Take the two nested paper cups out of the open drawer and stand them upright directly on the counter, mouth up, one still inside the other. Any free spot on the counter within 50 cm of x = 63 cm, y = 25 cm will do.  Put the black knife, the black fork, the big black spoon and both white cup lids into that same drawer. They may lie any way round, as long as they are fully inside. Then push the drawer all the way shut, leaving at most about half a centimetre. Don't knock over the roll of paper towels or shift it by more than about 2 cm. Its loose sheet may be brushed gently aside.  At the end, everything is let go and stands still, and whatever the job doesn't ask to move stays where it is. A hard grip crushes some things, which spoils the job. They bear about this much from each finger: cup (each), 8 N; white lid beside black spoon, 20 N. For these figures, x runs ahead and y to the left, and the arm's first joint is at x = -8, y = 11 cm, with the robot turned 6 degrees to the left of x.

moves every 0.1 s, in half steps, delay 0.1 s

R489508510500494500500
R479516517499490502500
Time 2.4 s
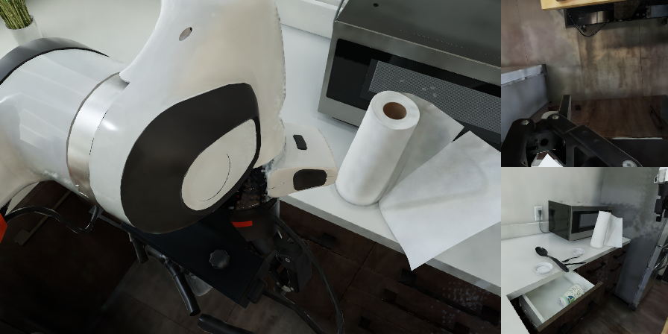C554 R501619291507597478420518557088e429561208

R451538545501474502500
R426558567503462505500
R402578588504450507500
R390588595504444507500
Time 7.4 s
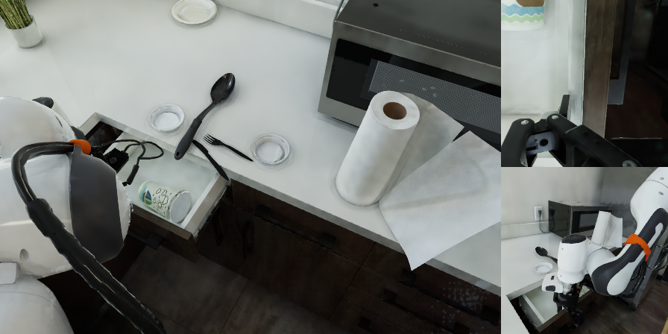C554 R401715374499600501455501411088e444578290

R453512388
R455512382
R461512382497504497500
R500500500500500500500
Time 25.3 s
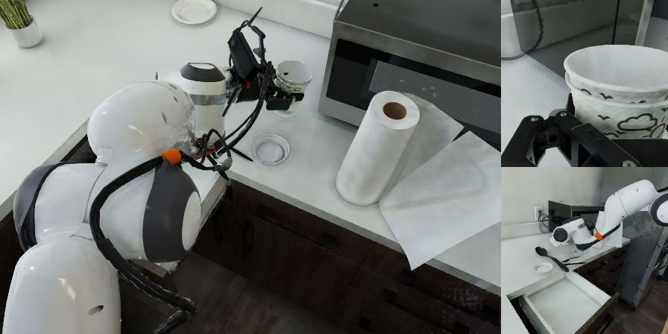C554 R532670434591528530531500405078e458601307

R482546528
R478534521
R475526516
R481516516
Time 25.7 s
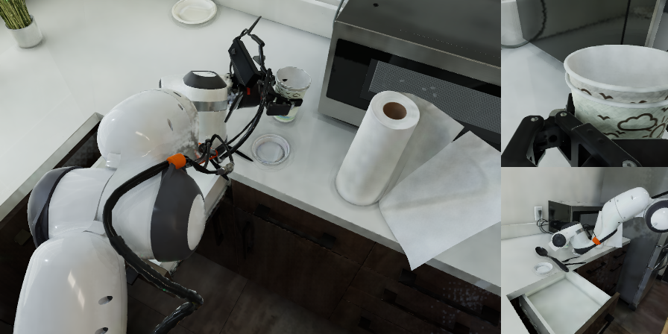C554 R531677436591528531533498405078e459607309

R486512513503502495500
R493512511503502495500
R495510511503504495500
R495510511503504495510
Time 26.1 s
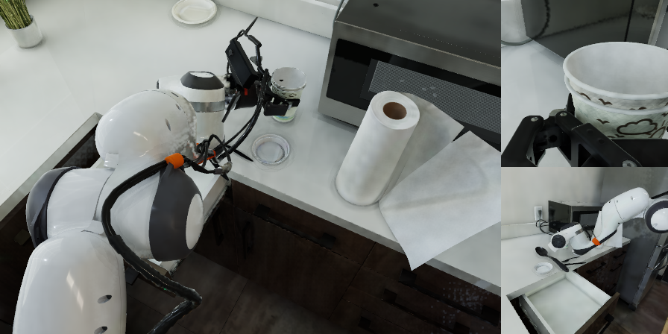C554 R530677436591528531533498406078e458607309

R495510511503504495510
R495510509503504497507
R497506505
hold
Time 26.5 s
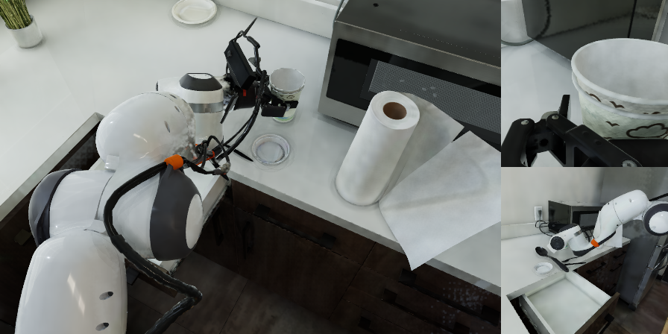C554 R529679437591527531533499405088e458609310

hold
R502496499
R501498496
R499500496
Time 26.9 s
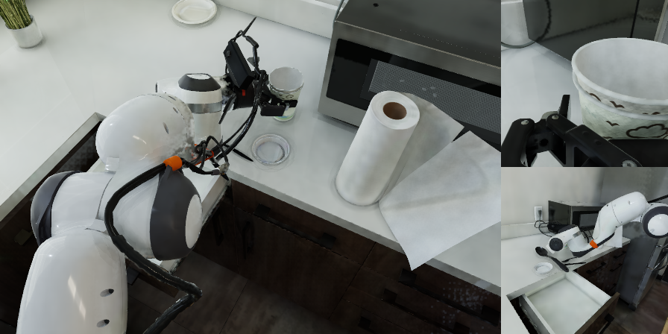C554 R529678438592525531532499405088e457611311

R500504494
R499502496
R499502496
R499500496
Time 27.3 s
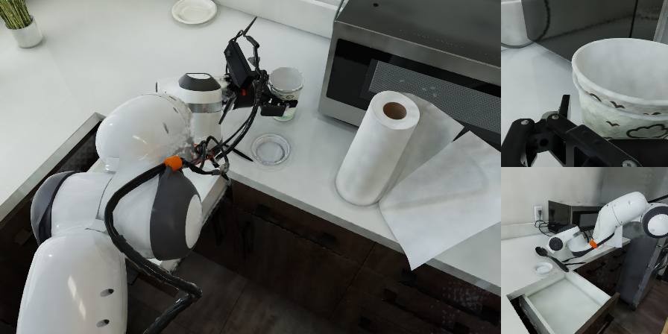C554 R529679438592526530531500405088e457611311

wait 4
R486500490
R472498482
R439492471
R413484460
R395478453
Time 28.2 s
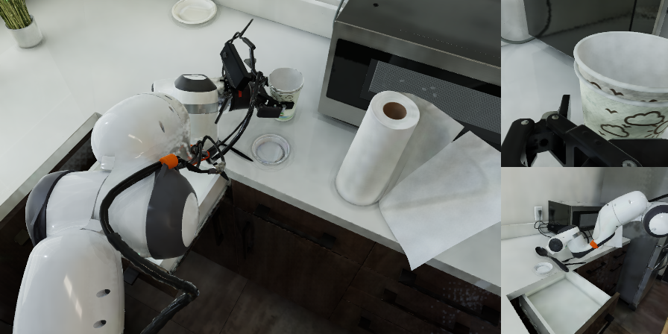C554 R525679437592526530532498405088e455609310

R388476447503502503500
R408484442508514517500
R429490442511522528500
R441498435518538548500
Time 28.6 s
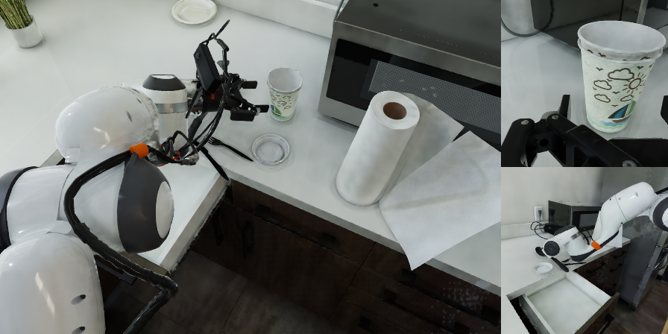C554 R509677431592529528529500404088e449602308

R444504431523550562500
R438508430526560571500
R435506433527564576500
R436506439529566576460
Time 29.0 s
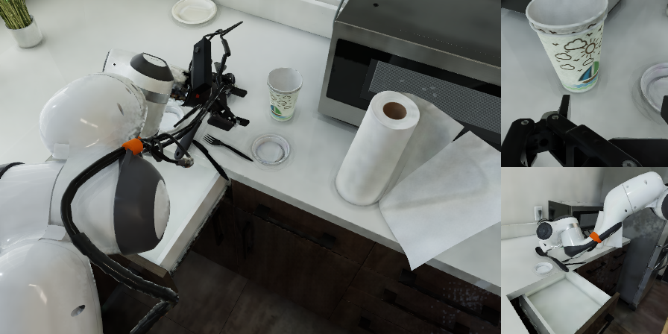C554 R499679421583555509501513401088e450596305

R437508442531566577460
R436508444531568577460
R435508441529568576460
R434508437527568576460
